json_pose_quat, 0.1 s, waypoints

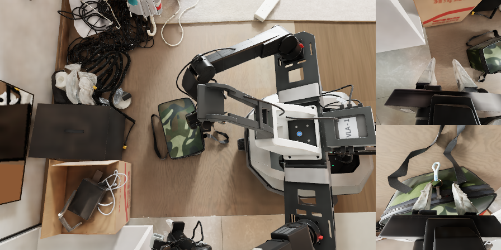R 245 -75 132, 2 15 -99, -5 99 15, 45. L 405 359 336, 50 -20 -84, -19 -97 11, 41. Camera 328 113 1193, 0 -18 -98, -100 -1 0
{"right": {"position": [0.245, -0.075, 0.132], "rotation": [0.010, -0.024, 0.997, 0.077], "gripper": 0.045}, "left": {"position": [0.405, 0.359, 0.336], "rotation": [0.081, 0.957, -0.079, 0.267], "gripper": 0.041}}

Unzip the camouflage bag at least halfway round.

{"right": {"position": [0.243, -0.080, 0.115], "rotation": [-0.001, -0.018, 0.997, 0.071], "gripper": 0.038}, "left": {"position": [0.408, 0.343, 0.317], "rotation": [0.085, 0.957, -0.089, 0.262], "gripper": 0.000}}
